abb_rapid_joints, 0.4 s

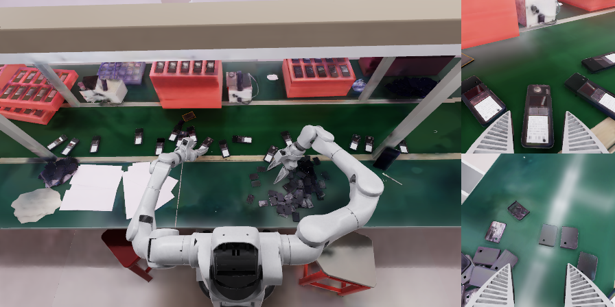R joints 8 -67 -92 -93 24 0 78, 436 -200 78, -21 44 -87, 93 36 -4, 73. L joints 59 38 9 -107 -28 57 -21, 644 206 46, 66 -39 -64, -50 -87 1, 72. Camera -114 -4 1269, 50 2 -86, 0 -100 -3
T_ROB_R: MoveAbsJ [7.7,-66.9,-91.9,-93.4,24.1,0.0,78.2], vmax, fine, tool0;
T_ROB_R: g_MoveTo 73.1;
T_ROB_L: MoveAbsJ [59.4,38.5,8.6,-106.9,-27.7,56.7,-21.3], vmax, fine, tool0;
T_ROB_L: g_MoveTo 72.5;

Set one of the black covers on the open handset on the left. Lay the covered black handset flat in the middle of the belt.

T_ROB_R: MoveAbsJ [22.1,-51.9,-109.2,-80.1,23.8,16.9,78.4], vmax, fine, tool0;
T_ROB_R: g_MoveTo 72.6;
T_ROB_L: g_MoveTo 71.8;
